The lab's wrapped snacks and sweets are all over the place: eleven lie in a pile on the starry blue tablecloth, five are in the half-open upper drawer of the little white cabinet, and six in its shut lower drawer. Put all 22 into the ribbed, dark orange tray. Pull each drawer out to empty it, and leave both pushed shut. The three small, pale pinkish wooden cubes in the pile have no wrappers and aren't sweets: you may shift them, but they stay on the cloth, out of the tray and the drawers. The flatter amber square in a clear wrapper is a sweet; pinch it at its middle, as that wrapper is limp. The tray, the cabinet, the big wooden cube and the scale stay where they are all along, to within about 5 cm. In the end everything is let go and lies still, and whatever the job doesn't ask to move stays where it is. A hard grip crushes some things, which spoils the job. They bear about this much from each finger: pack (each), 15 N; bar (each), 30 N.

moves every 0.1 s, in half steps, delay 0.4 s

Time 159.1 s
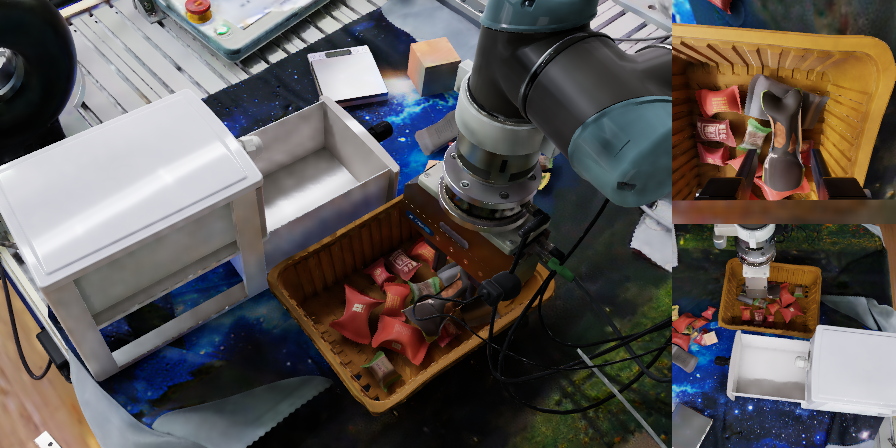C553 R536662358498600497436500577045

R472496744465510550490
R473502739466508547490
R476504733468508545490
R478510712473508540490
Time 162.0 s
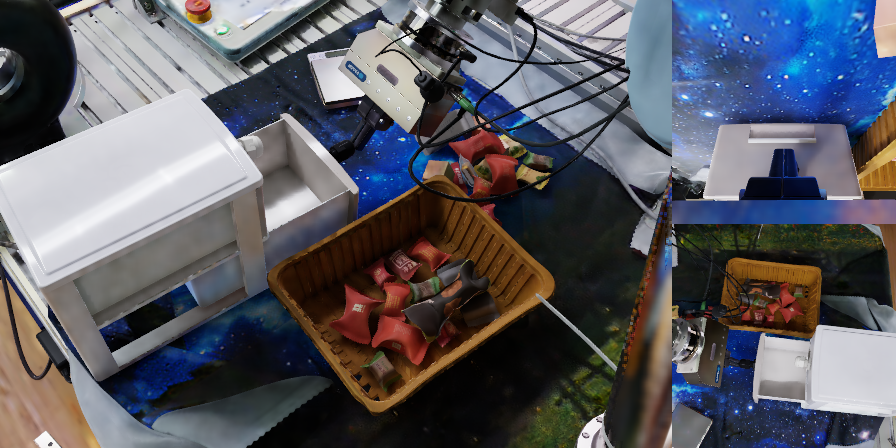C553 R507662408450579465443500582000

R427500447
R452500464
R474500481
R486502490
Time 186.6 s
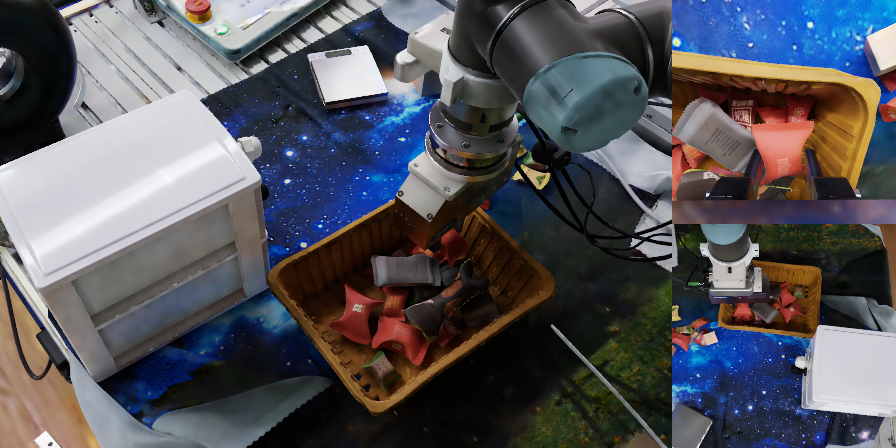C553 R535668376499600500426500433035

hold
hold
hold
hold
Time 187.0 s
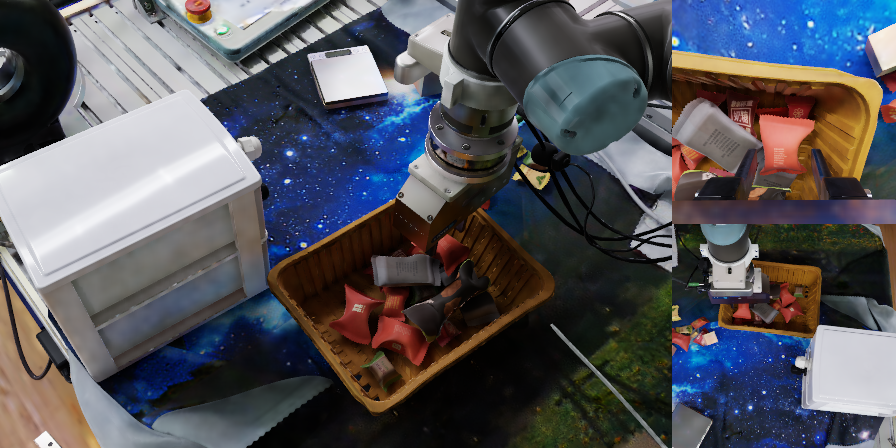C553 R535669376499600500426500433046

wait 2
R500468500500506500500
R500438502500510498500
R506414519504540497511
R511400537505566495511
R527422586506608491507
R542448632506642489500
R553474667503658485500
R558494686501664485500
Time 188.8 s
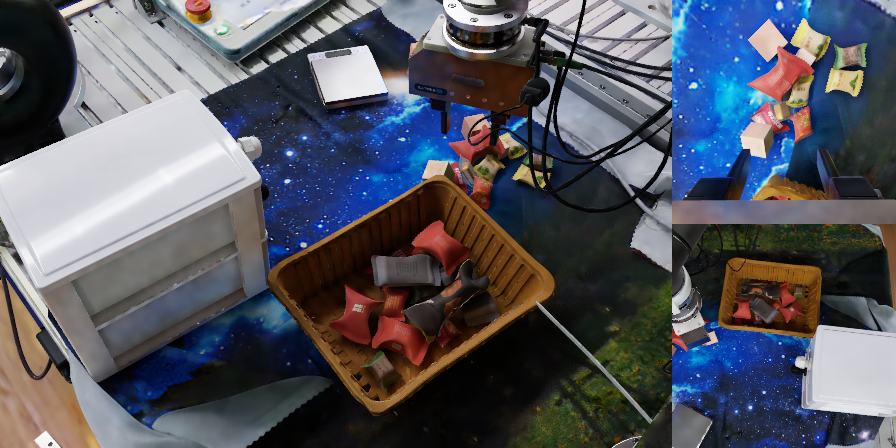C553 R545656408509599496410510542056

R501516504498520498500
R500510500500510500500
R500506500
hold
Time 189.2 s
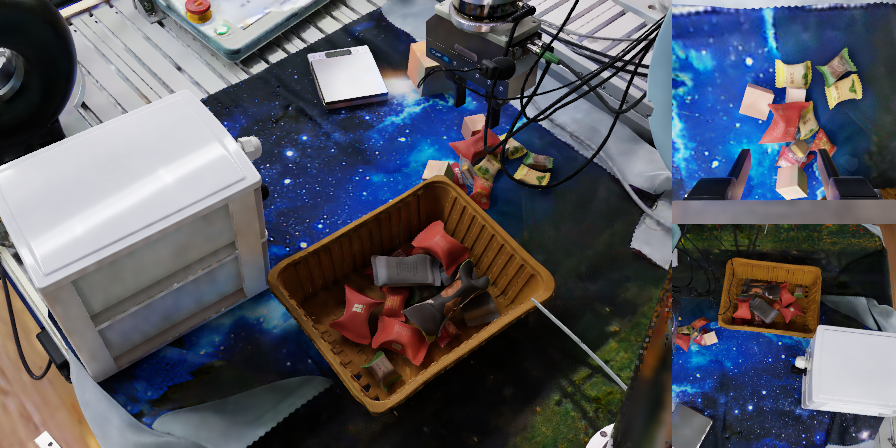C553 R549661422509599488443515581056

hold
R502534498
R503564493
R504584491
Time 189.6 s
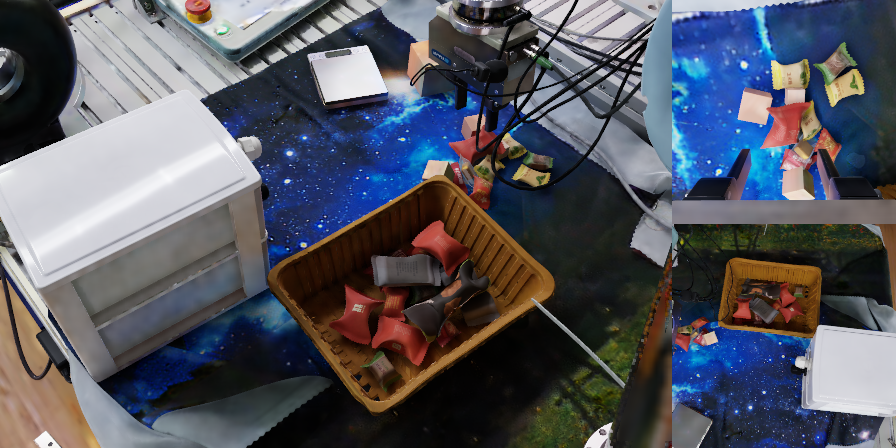C553 R549662422509599487448516584056

R506596489
R506576491
R505552493
R503530495
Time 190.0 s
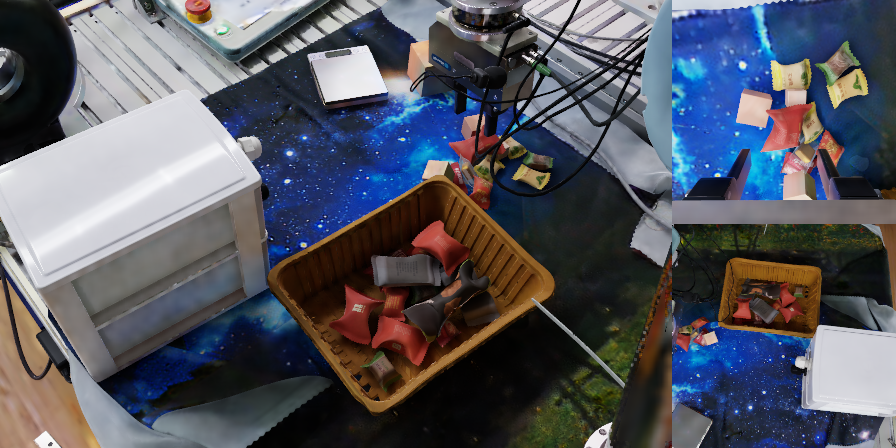C553 R549665422509599487449515584056

R502516498
R502508500
hold
R500500500500498500495
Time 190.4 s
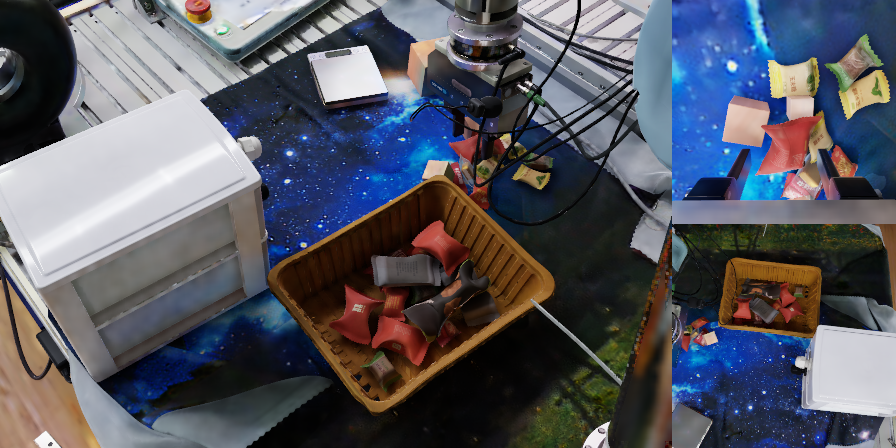C553 R550675421509599487449515585056

R500498500500498500495
R500498500500500500493
R500496500500500500493
R500496500500500500493
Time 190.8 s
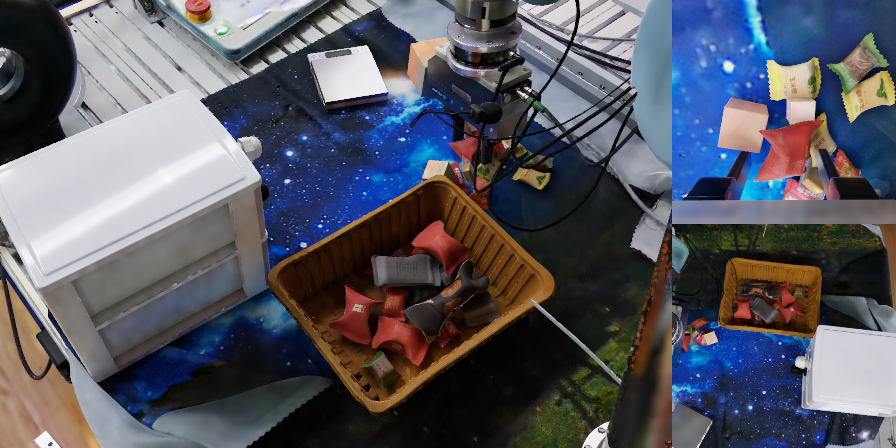C553 R550676421509599487449515584056

R500498500500500500493
R500498500500500500493
R500498502500500500493
R498498502500500500493
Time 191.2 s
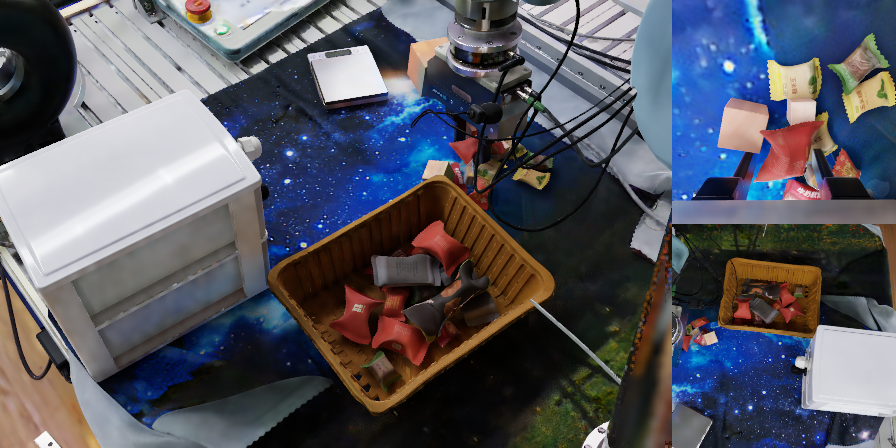C553 R550676421509599487448515584047

R498498502500500500493
R500498502500500500493
R500500500500500500493
R500502500500500500493
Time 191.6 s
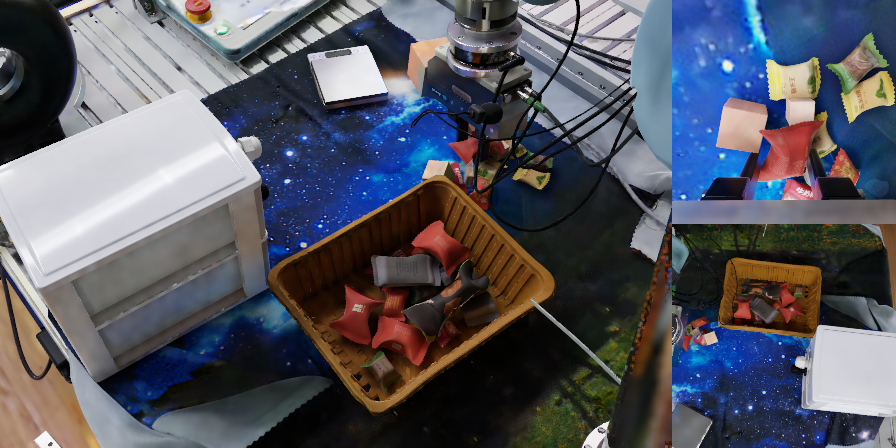C553 R550676420509599487448516584039

R500502500500500500493
R500502500500500500493
R500502500500500500493
R500502500500500500493
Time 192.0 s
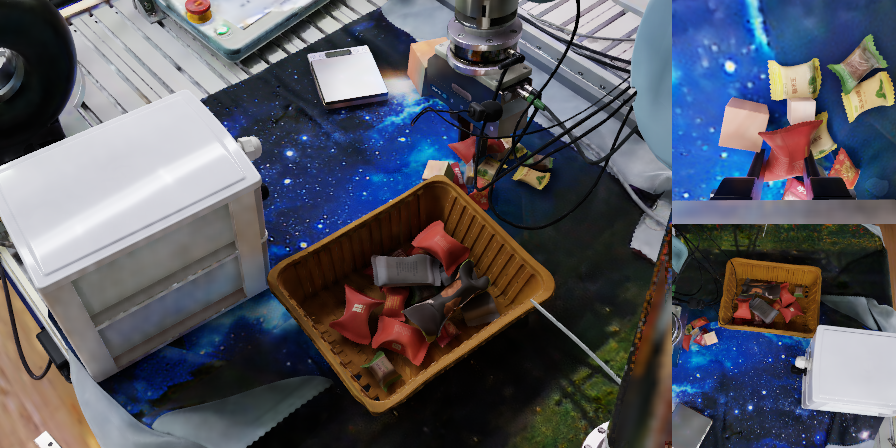C553 R550676421509599487448515584030

R500502500500500500495
R500502498500500500495
R500500498500500500506
hold
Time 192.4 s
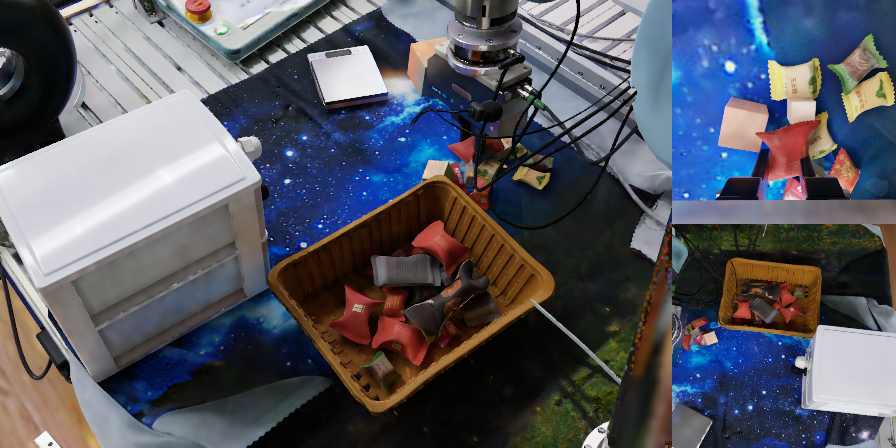C553 R550676421509599487448515584024

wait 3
R498470502
R495440507
R495404505
R493376505
R484356483504500501500
R478344459
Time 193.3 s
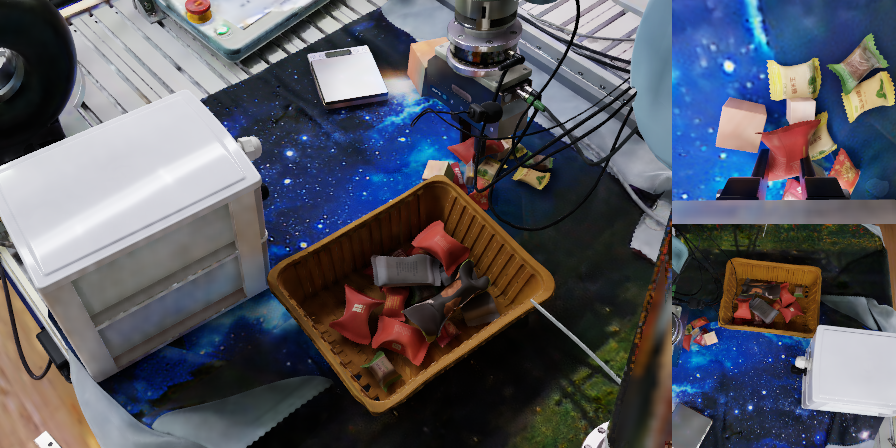C553 R550676421509599487448515584024

R457370404507500505500
R440398357507500505500
R424442317509500506500
R416480288507500505500
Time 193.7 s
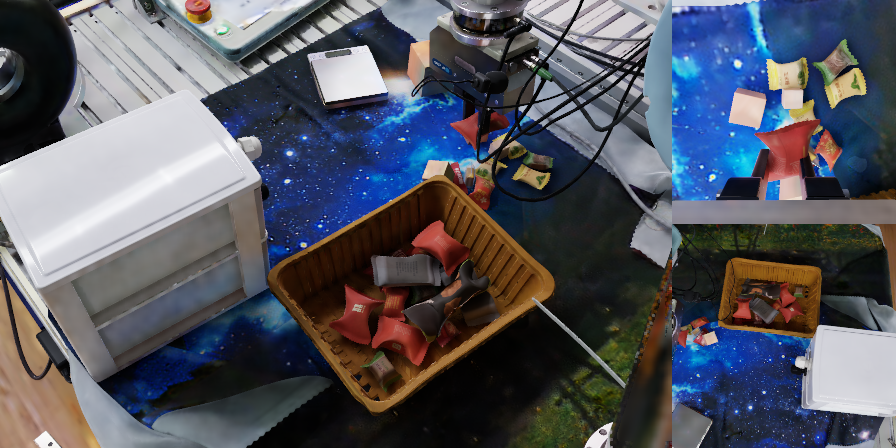C553 R549663420509599487448515584023

R413500281507500505500
R413506282507500505500
R414506284509500506500
R416504288509500506500
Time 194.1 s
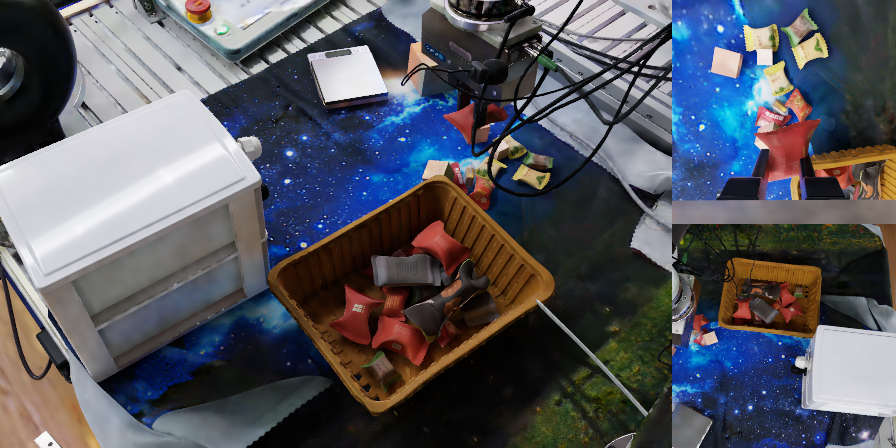C553 R544650409507599490448512585023

R417504290509500506500
R417502290507500507500
R419510294507500505500
R420518297507500505500
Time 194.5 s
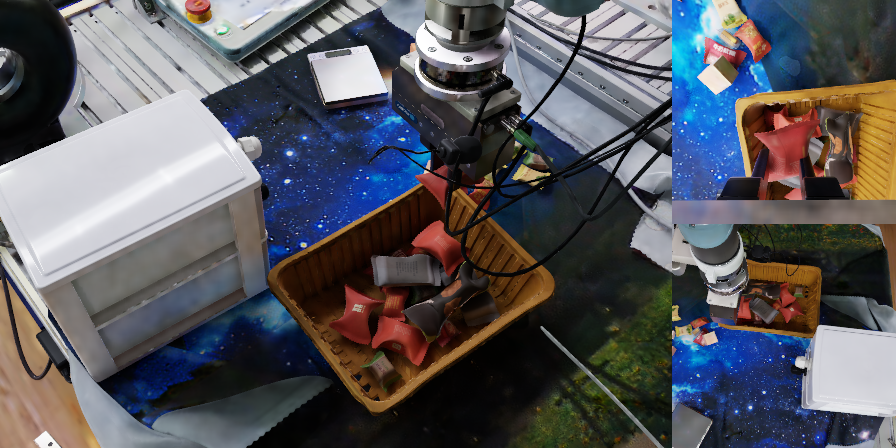C553 R532649380505600494448508585023

R432552326507500505500
R443582352507500505500
R464612407505500503500
R483632452
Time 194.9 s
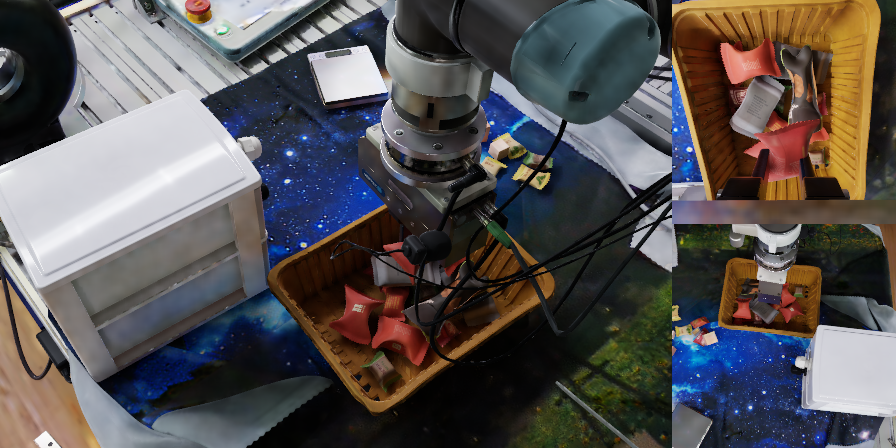C553 R522650354503600497448504585023

R495614485
R503592504
R503560507
R503534506
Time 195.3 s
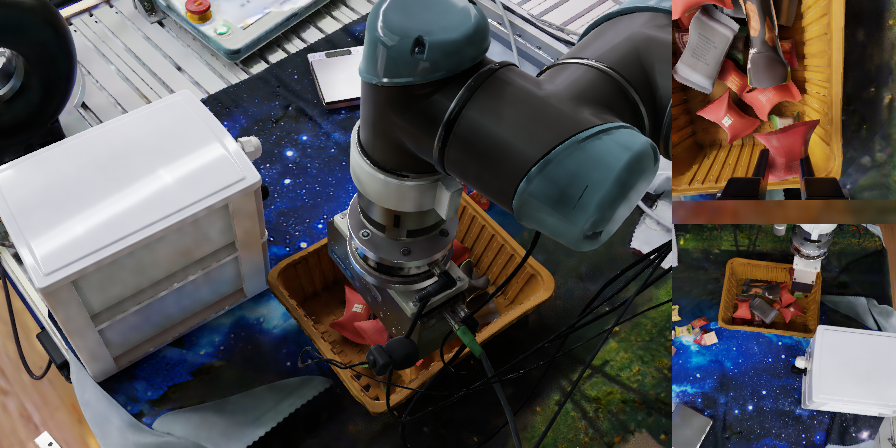C553 R515657337501600500448501585023

R503518506
R501508504
R500504502500500500514
R500502502500500500513
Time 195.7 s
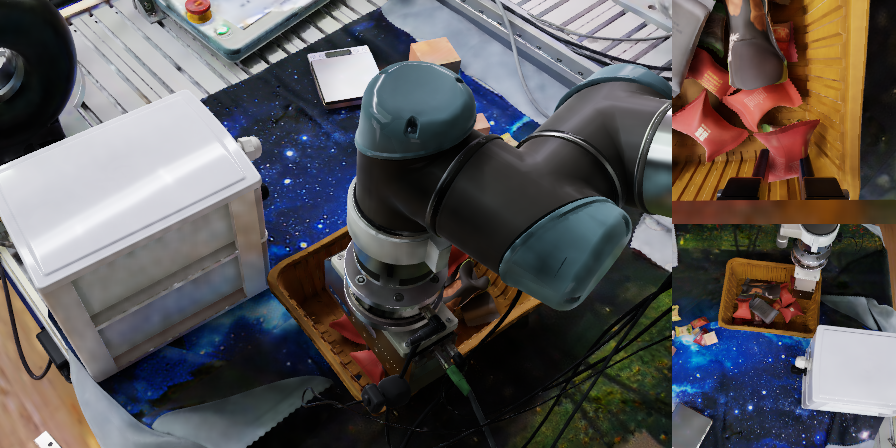C553 R514670335501600500448500585023

R500502502500500500509
hold
hold
hold
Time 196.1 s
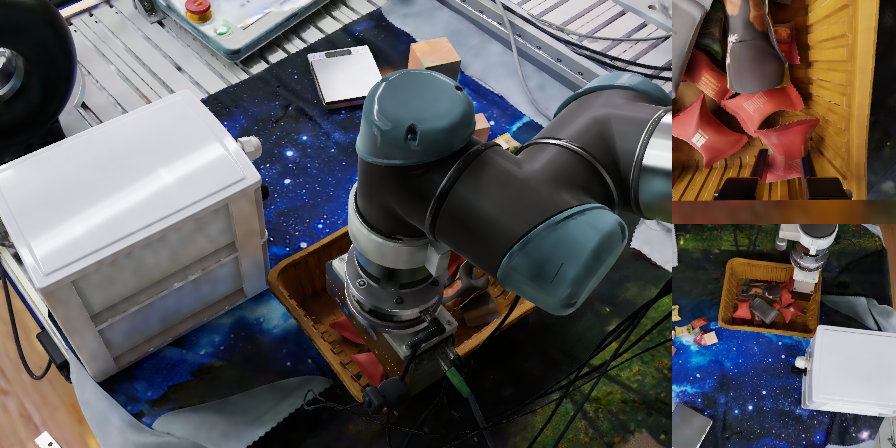C553 R514672336501600500448500585030

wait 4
R500466500
R500432500
R507402513500496500500
R514382528500492502500
R539402576500488502507
R562428618500484502507
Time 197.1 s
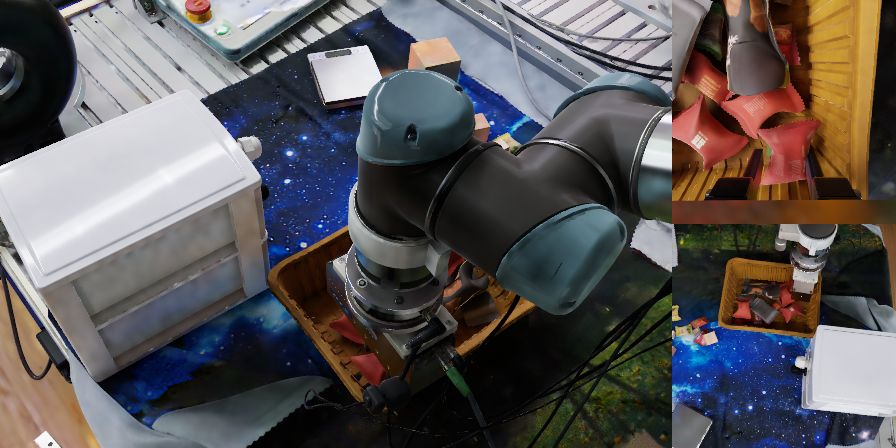C553 R515671336501600500448500585035

R587458665500482500500
R605482698500480500500
R612494713500478500500
R617502716500476500500
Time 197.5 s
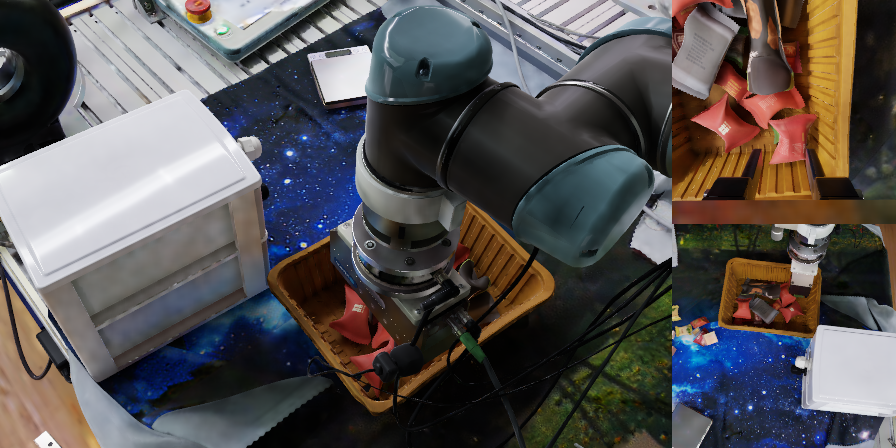C553 R516661338501600500446500584037

R615502716500476500500
R614500712502474500500
R614500710502476500500
R614500710502476500500
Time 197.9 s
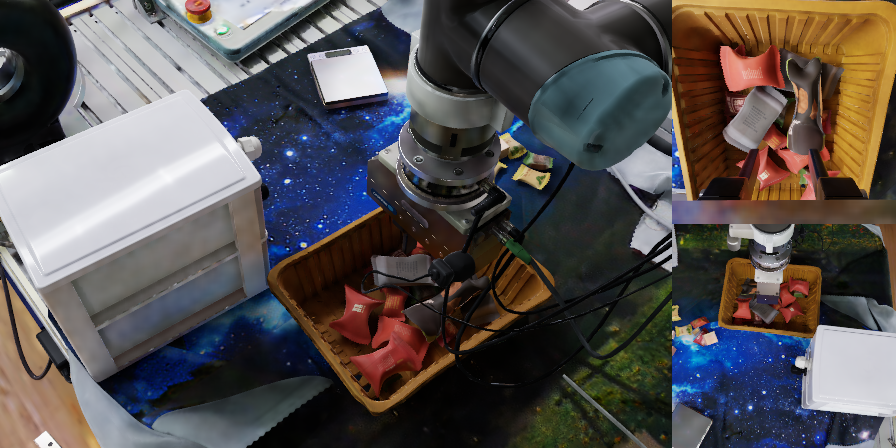C553 R528656361501600500439501579041

R608510703500478500500
R605520696500480502500
R582538653500484502500
R560552613500486502500
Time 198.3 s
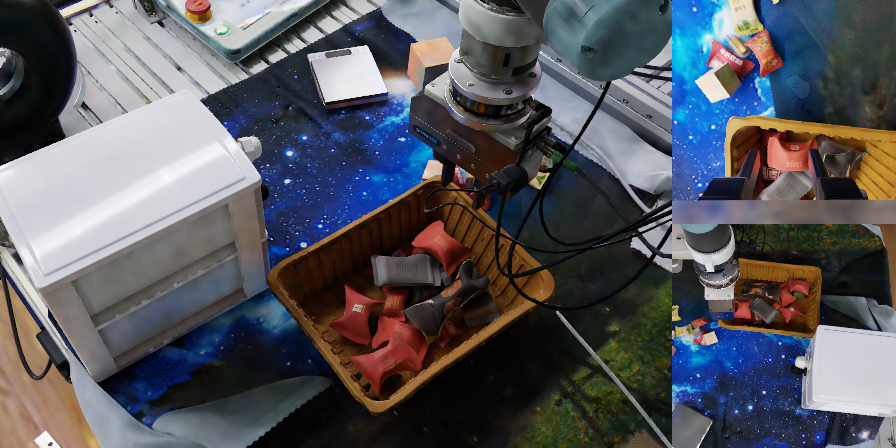C553 R541657387501600500431500572041

R534550563500492500500
R513542526
R503528507
R500518498
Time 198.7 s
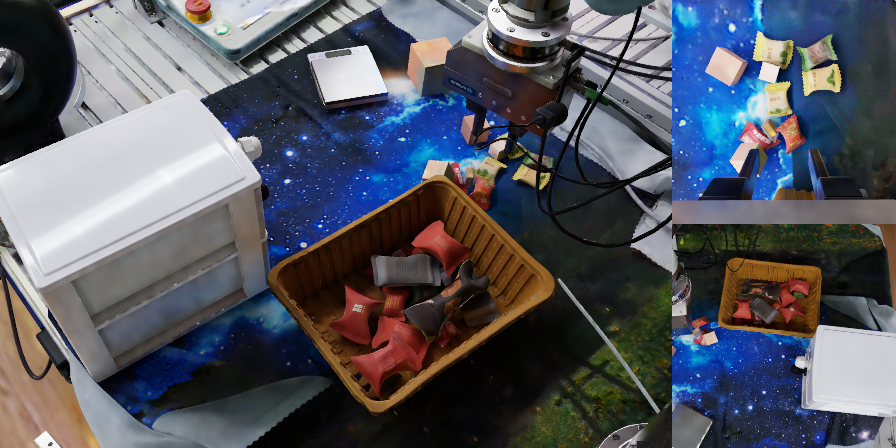C553 R553659410501600500425500566041

R500510498
R498506498
R498504498
hold
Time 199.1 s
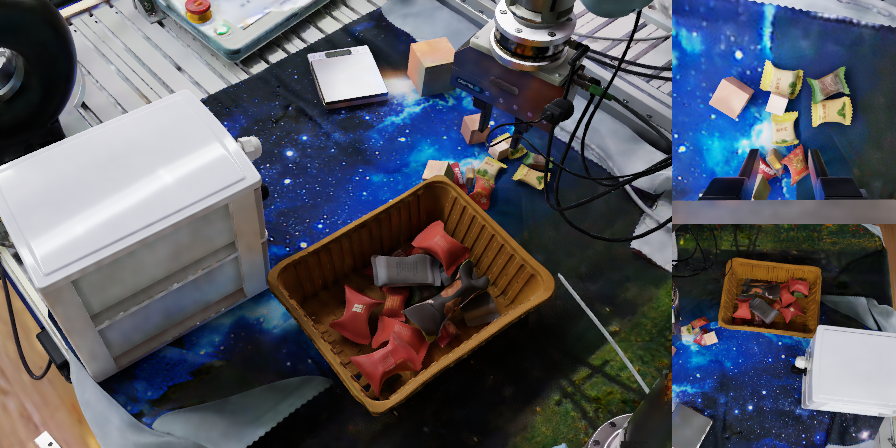C553 R556664415501600500423500564041

R498534500
R498564500
R500584500
R500594500
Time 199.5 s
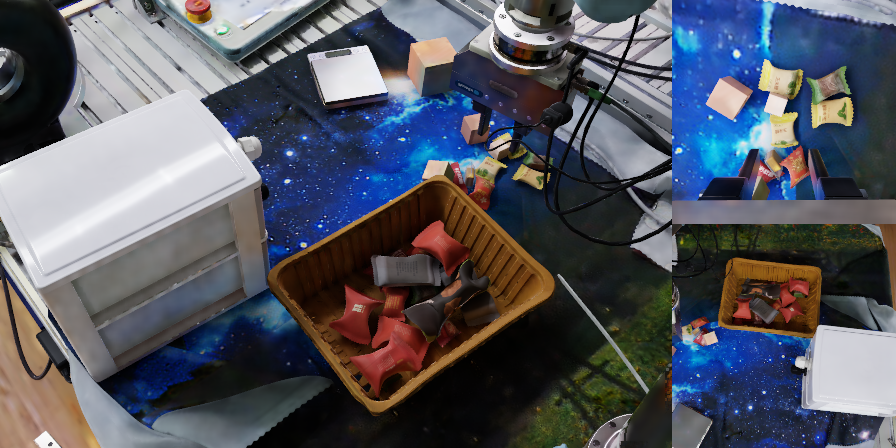C553 R556665415501600500423500564041

R500572500
R500550500
R500528500
R500514500
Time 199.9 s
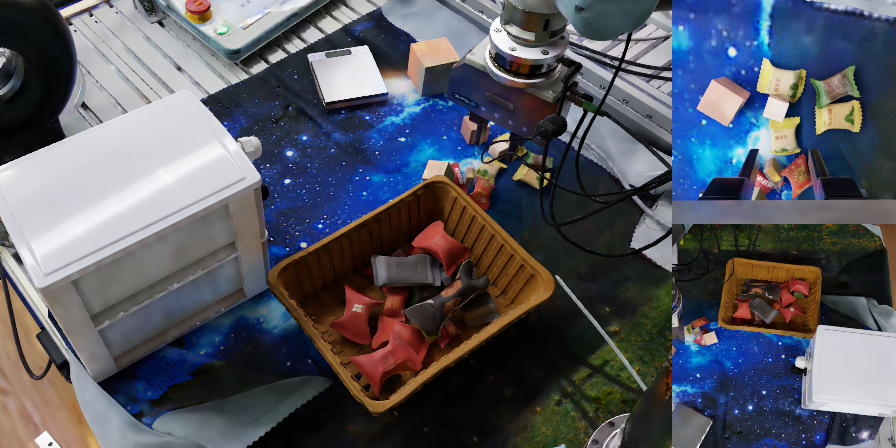C553 R556670415501600500423500564041

R500506500
hold
hold
hold
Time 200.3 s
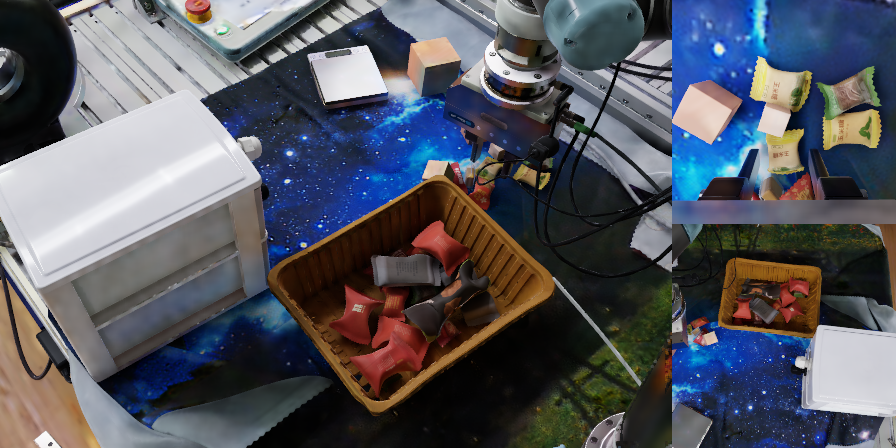C553 R556678415501600500423500564041

R500498500500500500495
R500498500500500500495
R500498500500500500492
R500498500500500500492
R500498500500500500492
